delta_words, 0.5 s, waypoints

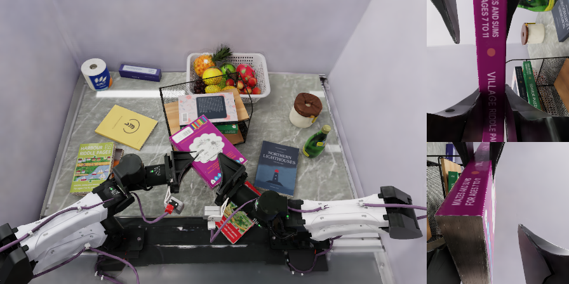R 37 685 336, -77 -5 63, 2 -100 -5, 60. L -32 699 359, 98 4 19, -5 100 2, 24. Camera 973, 2 86 51, 100 -3 0

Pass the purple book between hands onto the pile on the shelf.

R right 50 down 24 near 54 tipnear 4 ccw 2 tipright 2 open 28 L left 2 up 8 away 4 tipaway 1 ccw 1 tipright 1 close 24
